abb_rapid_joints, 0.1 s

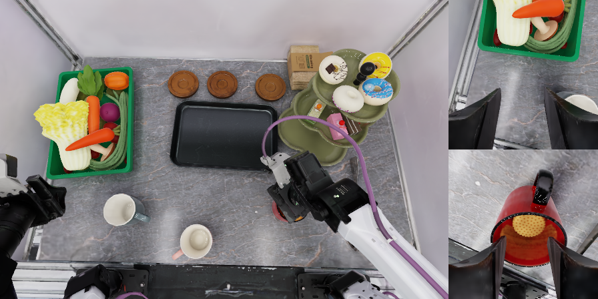R joints 28 82 56 -51 -2 -10, 219 -183 89, 18 16 -97, 63 -78 -1, 51. L joints 28 44 52 -47 10 9, 216 394 222, 75 21 -62, 26 -97 -2, 50. Camera 150 2 766, 31 0 -95, 2 -100 0
T_ROB_R: MoveAbsJ [28.1,81.5,55.7,-50.9,-2.0,-10.0], vmax, fine, tool0;
T_ROB_R: g_MoveTo 50.8;
T_ROB_L: MoveAbsJ [28.2,43.6,51.6,-47.1,9.6,9.0], vmax, fine, tool0;
T_ROB_L: g_MoveTo 50.2;

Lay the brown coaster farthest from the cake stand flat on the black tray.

T_ROB_R: MoveAbsJ [25.5,73.2,62.9,-60.5,0.4,-7.3], vmax, fine, tool0;
T_ROB_R: g_MoveTo 50.1;
T_ROB_L: MoveAbsJ [8.0,54.7,52.0,-36.5,-4.7,-0.5], vmax, fine, tool0;
T_ROB_L: g_MoveTo 29.5;
